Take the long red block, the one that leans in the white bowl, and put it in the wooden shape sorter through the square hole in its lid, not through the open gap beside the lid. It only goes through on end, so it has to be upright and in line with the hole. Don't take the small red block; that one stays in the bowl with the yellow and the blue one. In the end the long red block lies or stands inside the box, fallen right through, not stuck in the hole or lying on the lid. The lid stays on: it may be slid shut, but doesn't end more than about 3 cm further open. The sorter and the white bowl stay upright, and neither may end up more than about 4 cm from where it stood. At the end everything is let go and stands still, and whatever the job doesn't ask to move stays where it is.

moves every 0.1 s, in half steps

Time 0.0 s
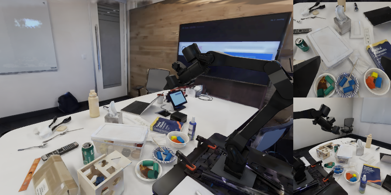C519 R528549429444564553568500573087

R502508504500498496500
R503516506501496491500
R510538515501492478500
R515556522501490466500
R520580530498482455500
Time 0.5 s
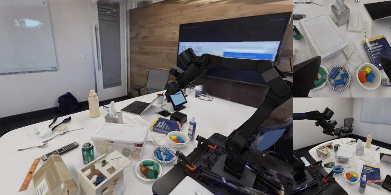C519 R530559432452573549562489578086

R524592535497478450500
R526596538495474449492
R524598537491472448492
R526596538488468449488
R525596540486468452495
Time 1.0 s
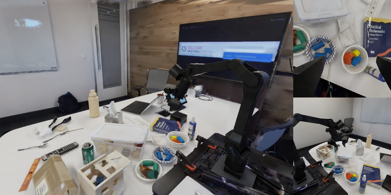C519 R537583441478592533531474591070

R525596540483464458485
R524594537480464458493
R526594538477462461487
R524594537475460464500
R526594538470460468489
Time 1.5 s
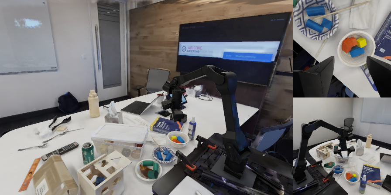C519 R545607450503599510492490599047

R524592537468458472500
R524590537467458474494
R524590535465458477500
R523578532468464484500
R519566527472470488500
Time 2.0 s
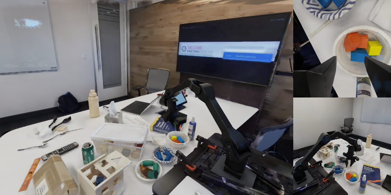C519 R552628459522597486459522589040

R511544520482480492500
R506526513487488495500
R502508508494496499500
R501502503
hold
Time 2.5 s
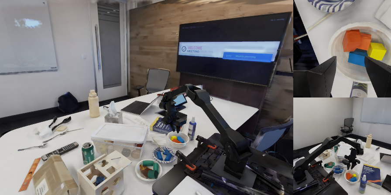C519 R554633462526594480454531583040

hold
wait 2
R496512500
R492524498
R492548493501498498500
R493566491
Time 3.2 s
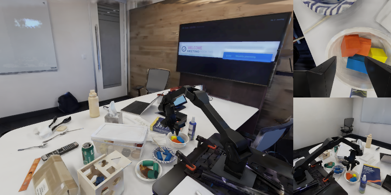C519 R552639461526594480453531583040

R503564490
R510550492
R512530495
R508522498
R503510499500498500480
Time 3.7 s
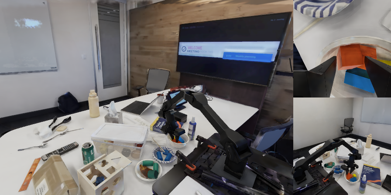C519 R554649459526594480453530583036

R503504499500498500480
R503500499500500500489
R502500501500500500492
R500502500501500498492
R500502500500500500492
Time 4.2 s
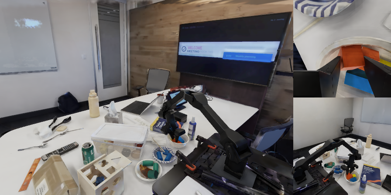C519 R554649459527594480453531583029

hold
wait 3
R500488500
R499474497
R498442499
R499420497502500501493
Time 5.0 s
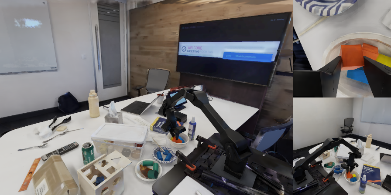C519 R554642459527594481453530583028

R484394484508500507493
R472380469511500513493
R445392447512500519490
R428410430513500521490
R412436416513498526490
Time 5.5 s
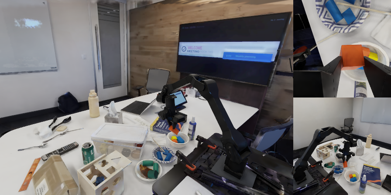C519 R542617448514598490450516585027

R404452411511496529504
R400468409509492533500
R400476406508492535500
R400484406505490535500
R398488405500490535500
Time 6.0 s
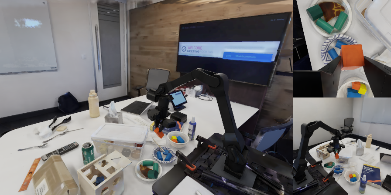C519 R518611425487599496443495582027

R398494405496490535500
R398496405495490536500
R399498404490488536500
R399498404489486535500
R398498401486484531500
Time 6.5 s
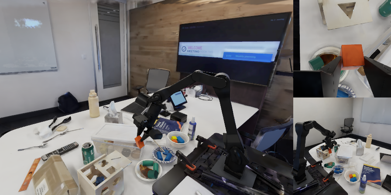C519 R494611402459590488439483577027

R399500404486484529500
R401498405484484523500
R400496402485484521500
R410494412487486518500
R423496425489488515500
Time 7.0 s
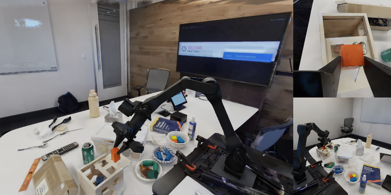C519 R470612380445579471433480571027

R449498452493494508500
R468498467495496504500
R486498485
R496500495
hold
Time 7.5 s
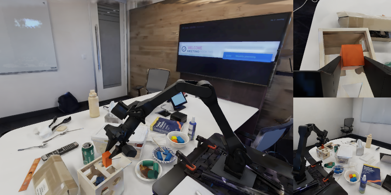C519 R464612375444576468432480570027

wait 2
R506504497501498498500
R513510494
R516520496501496494500
R516528496503492490500
R509522496501494494500
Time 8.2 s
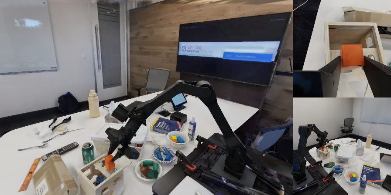C519 R468616374449579467429482568027

R505520499500496496500
R502508501
hold
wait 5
R499504502
R498512503502498501500
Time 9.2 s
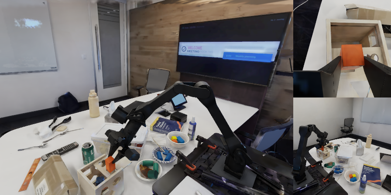C519 R468618374450580466428483567027

R501518503
R501522503
R503524502
R503524502
R502522504
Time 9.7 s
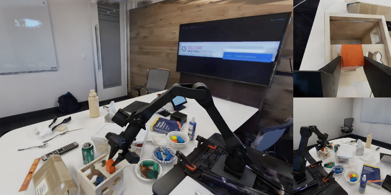C519 R468623375450580466427482566027

R504522505
R505520503
R505518503
R503512502
R504506500
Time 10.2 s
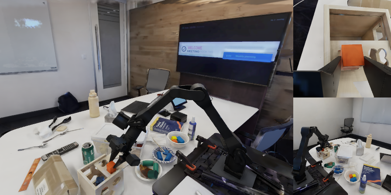C519 R468626375450580466427482566027

R503504502
R501504498
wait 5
R499498502500500500514
R497498501500500500505
hold
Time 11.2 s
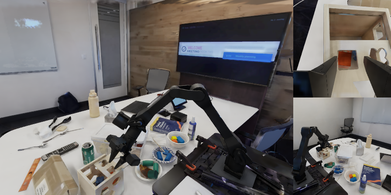C519 R468626376450580466427482566032

R499496502
R502486501500500500517
R503476502500500500510
R503444502500500500532
R508420502500500500524
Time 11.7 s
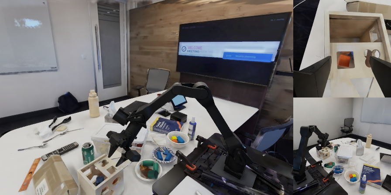C519 R469619376450580466427483567064

R509408505500500500531
R510408503500498500514
R508434502500500500508
R504456500
R502482501
